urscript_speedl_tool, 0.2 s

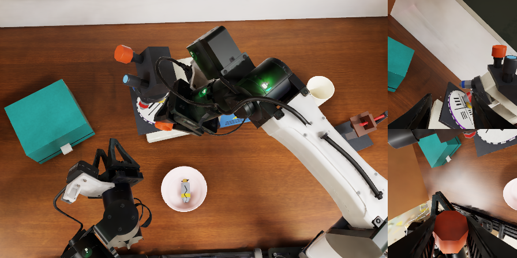R -47 566 244, -69 72 1, 71 69 -14, 32. L -173 641 207, -30 8 95, 72 -64 28, 45. Camera 888, 1 93 37, 100 -1 0

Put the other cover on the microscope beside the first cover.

speedl(in_tool([0.026, -0.010, 0.011, -0.15, 0.24, -0.37]), a=5) # right
rq_move(196) # right
speedl(in_tool([0.012, -0.105, 0.044, 0.32, 0.12, -0.01]), a=5) # left
rq_move(132) # left
